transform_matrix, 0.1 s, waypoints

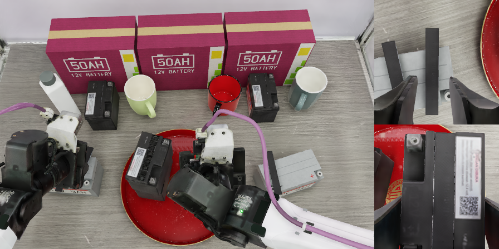R 249 -44 155, 82 3 -57, 6 -100 3, 72. L 268 254 136, 69 -17 -71, -25 -97 -1, 35. Camera 1 0 858, 45 1 -89, 0 -100 -1
right matrix: 0.567 0.061 0.822 0.249 0.061 -0.998 0.032 -0.044 0.822 0.032 -0.569 0.155; gripper: 0.072
left matrix: 0.682 -0.251 0.687 0.268 -0.184 -0.968 -0.171 0.254 0.708 -0.010 -0.707 0.136; gripper: 0.035

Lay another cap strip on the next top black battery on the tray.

right gripper: 0.054
left matrix: 0.669 -0.250 0.700 0.270 -0.183 -0.968 -0.171 0.255 0.721 -0.014 -0.693 0.135
